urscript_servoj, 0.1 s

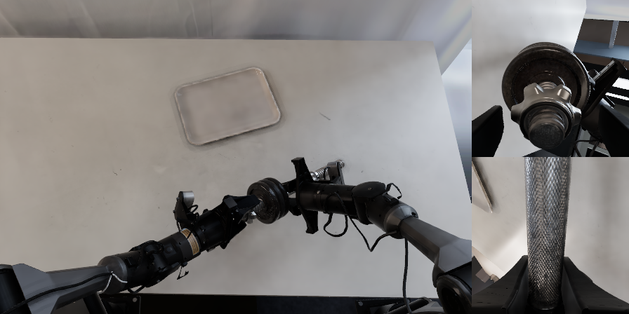R joints 14 89 -34 89 32 7, 264 -70 106, 30 66 -69, -80 -23 -56, 24. L joints -59 79 -18 -1 -34 -97, 204 11 159, 50 -76 -42, 31 -29 90, 79. Camera -14 21 930, 41 1 -91, 1 -100 -1
servoj([0.2487, 1.5611, -0.5963, 1.5500, 0.5502, 0.1241]) # right
rq_move(192) # right
servoj([-1.0378, 1.3811, -0.3201, -0.0117, -0.5935, -1.6929]) # left
rq_move(54) # left

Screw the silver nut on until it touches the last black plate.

servoj([0.2419, 1.5548, -0.6052, 1.5579, 0.5455, 0.1328]) # right
rq_move(255) # right
servoj([-1.0178, 1.3901, -0.3203, 0.0216, -0.5895, -2.0363]) # left
rq_move(52) # left
